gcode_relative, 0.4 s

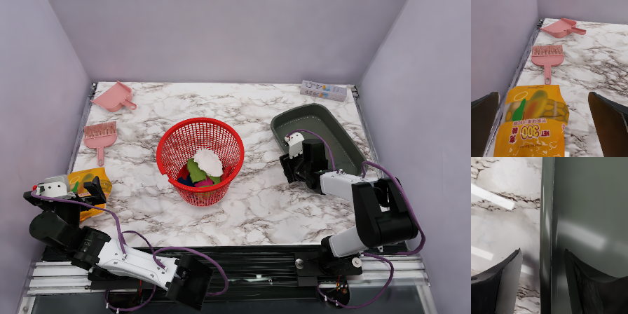R 328 -236 32, 68 21 -70, 43 -89 14, 50. L 194 420 202, 98 19 -2, 19 -98 0, 104. Camera -174 22 958, 51 -5 -86, -3 -100 4

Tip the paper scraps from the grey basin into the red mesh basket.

T1 G91 G1 X-14.9 Y5.8 Z67.7 A0.0 B0.0 C-0.1 S49.7
